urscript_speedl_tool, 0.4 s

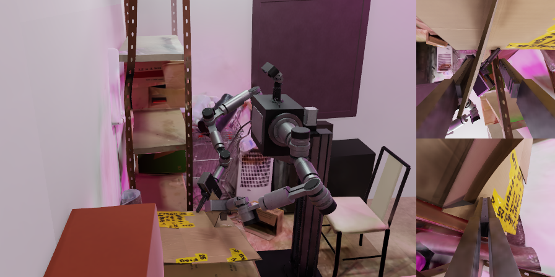R -47 948 1607, -43 41 -81, -40 -89 -23, 0. L 34 877 1488, -30 57 77, -95 -14 -27, 34. Camera 1033, 0 34 94, 100 0 0

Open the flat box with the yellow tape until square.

speedl(in_tool([0.000, 0.000, 0.000, 0.00, 0.00, 0.00]), a=5) # right
rq_move(255) # right
speedl(in_tool([0.009, 0.001, 0.006, -0.01, -0.02, -0.03]), a=5) # left
rq_move(184) # left
